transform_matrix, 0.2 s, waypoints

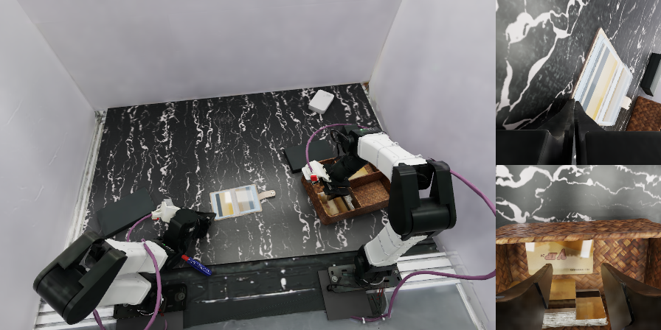R 258 -243 66, -8 52 -85, 98 20 3, 51. L 238 129 15, 78 -27 -57, 44 -42 80, 0. Camera -143 26 891, 54 -4 -84, -10 -99 -2
right matrix: -0.183 0.979 -0.084 0.258 0.830 0.200 0.521 -0.243 0.527 0.026 -0.850 0.066; gripper: 0.051
left matrix: 0.450 0.435 0.780 0.238 0.867 -0.422 -0.265 0.129 0.213 0.795 -0.567 0.015; gripper: 0.000

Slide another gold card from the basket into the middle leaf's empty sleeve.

right matrix: -0.183 0.977 -0.111 0.240 0.814 0.214 0.540 -0.242 0.551 0.008 -0.834 0.067; gripper: 0.052
left matrix: 0.450 0.484 0.751 0.231 0.871 -0.422 -0.251 0.132 0.196 0.767 -0.611 0.005
